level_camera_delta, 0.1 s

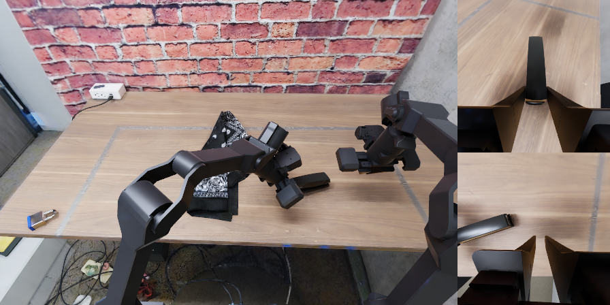R 376 521 420, 6 97 23, 100 -6 -3, 15. L 172 574 418, 63 76 17, 30 -3 -95, 28. Camera 633, -1 72 69, 100 1 0

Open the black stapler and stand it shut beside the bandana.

R500500500500500500501 L500505500500500500472
